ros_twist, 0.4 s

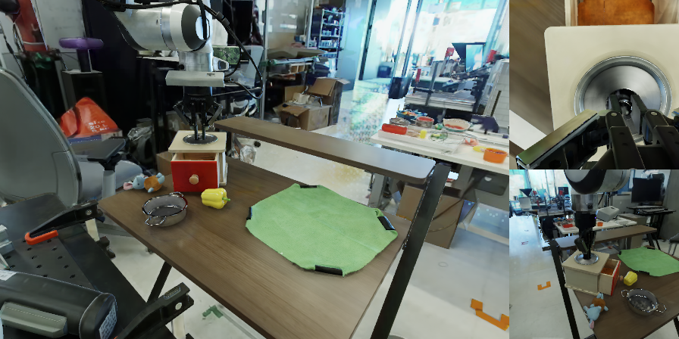R 691 326 129, 0 -1 -100, -75 66 0, 17. Camera 244 -343 379, 65 64 -41, 72 -70 3

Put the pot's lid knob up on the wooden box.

twist: {linear: {x: -0.001, y: 0.001, z: 0.000}, angular: {x: 0.01, y: 0.01, z: -0.01}}
gripper: {position: 0.030}
